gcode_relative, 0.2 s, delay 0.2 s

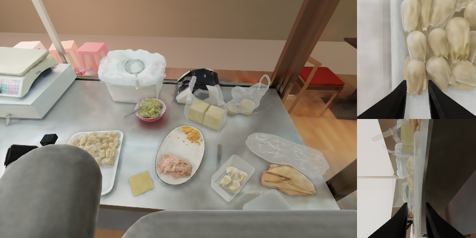R 225 -285 6, 91 41 0, -1 0 -100, 21. L 429 535 49, 42 1 -91, 7 -100 2, 25. Base. Camera 65 61 681, 71 0 -71, 0 -100 0

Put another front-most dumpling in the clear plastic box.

T1 G91 G1 X0.0 Y0.0 Z0.0 A0.0 B0.0 C0.0 S21.8
T2 G91 G1 X0.2 Y0.4 Z-0.2 A0.2 B0.0 C0.0 S25.1
